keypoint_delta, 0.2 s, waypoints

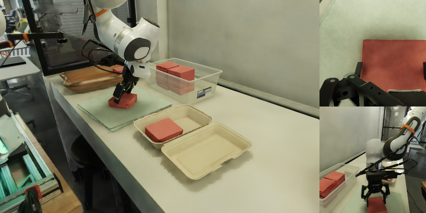R -179 376 840, -43 89 17, 37 0 93, 88. Camera 409, -2 45 89, 100 5 0

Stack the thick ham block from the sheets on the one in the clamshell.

R480495509550521479552522478
